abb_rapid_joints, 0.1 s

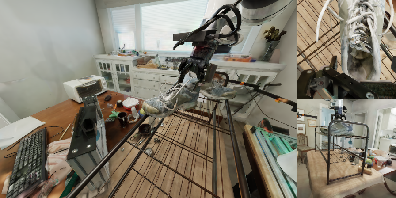R joints -24 -20 26 -138 24 128 115, 485 67 408, 16 19 -97, 79 -61 1, 89. Camera 431 458 567, 45 -73 -51, -85 -52 0
MoveAbsJ [-23.8,-20.0,26.0,-138.4,24.5,127.9,114.6], vmax, fine, tool0;
g_MoveTo 89.0;

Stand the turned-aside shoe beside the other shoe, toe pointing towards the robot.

MoveAbsJ [-23.4,-16.0,27.6,-139.2,24.8,132.2,114.8], vmax, fine, tool0;
